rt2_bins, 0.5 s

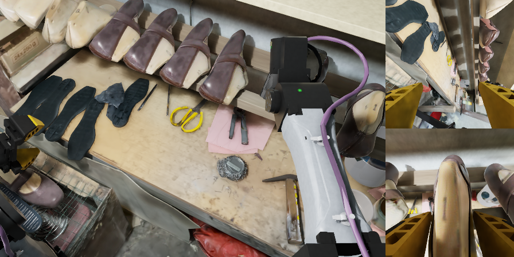R 444 -186 309, 75 -22 -62, -29 -96 -1, 67. L 254 383 199, 83 -41 -37, 22 -36 91, 92. Camera -78 -79 814, 59 14 -80, 24 -97 1

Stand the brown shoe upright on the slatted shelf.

0 131 127 122 129 133 129 184 128 128 128 128 128 128 0
